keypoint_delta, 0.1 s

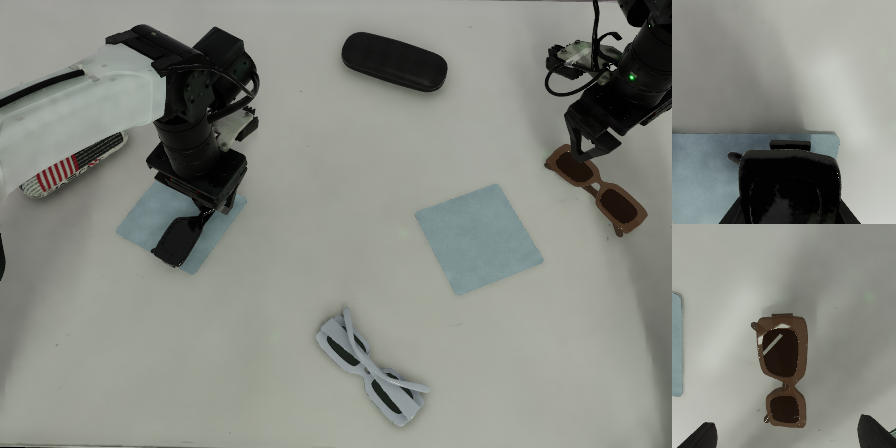R 333 611 429, 0 100 -2, 80 1 60, 79. L -162 678 379, -1 100 -1, 88 0 -48, 45. Camera 712, 0 89 45, 100 0 0

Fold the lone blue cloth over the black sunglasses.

R500500500496500497504500502 L501510500494500502502499497
